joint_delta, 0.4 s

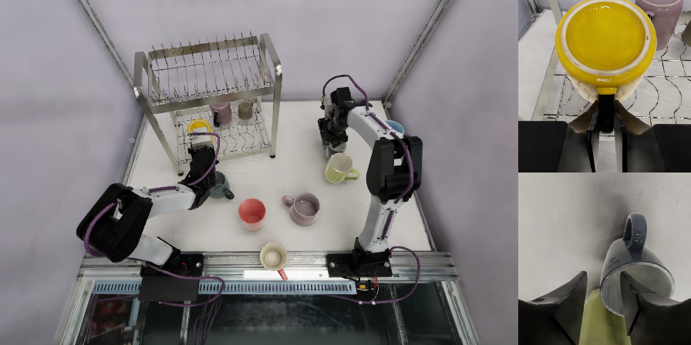R joints 7 116 93 -47 -1 -4, 435 -252 82, 36 7 -93, 18 -98 0, 37. L joints -30 86 30 43 -44 -6, 384 219 146, 96 25 -14, 24 -97 -4, 12. Camera -125 2 848, 50 2 -87, 0 -100 -2

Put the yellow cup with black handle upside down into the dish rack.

R500502492504497500501 L546623649452465454488
